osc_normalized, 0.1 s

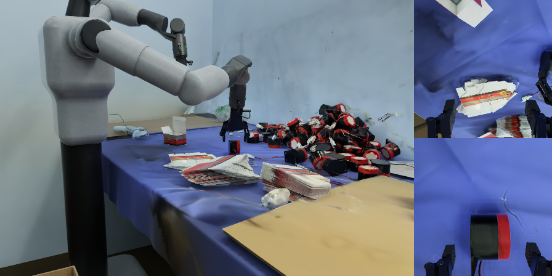R 523 -118 61, 15 31 -94, 89 -46 0, 72. L 411 83 230, -2 -26 -96, 89 -44 10, 72. Camera -222 -1248 314, 48 86 -18, 87 -48 0

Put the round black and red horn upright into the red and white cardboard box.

[0.003, 0.006, -0.013, -0.003, -0.001, 0.002, -1.00, 0.000, 0.000, 0.000, 0.000, 0.000, 0.000, -1.00]
